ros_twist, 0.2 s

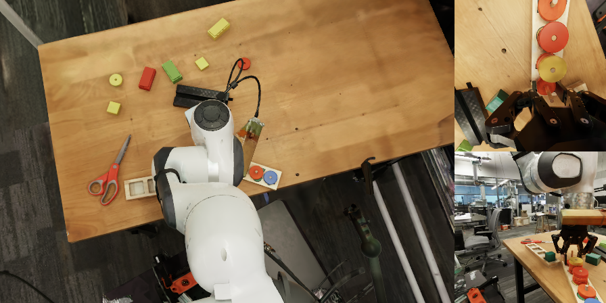R 379 -127 27, 1 1 -100, -71 70 0, 35. Camera 119 -40 1118, 23 -11 -97, -44 -90 0

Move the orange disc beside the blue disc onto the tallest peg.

twist: {linear: {x: 0.004, y: -0.001, z: 0.007}, angular: {x: -0.01, y: 0.01, z: 0.02}}
gripper: {position: 0.072}
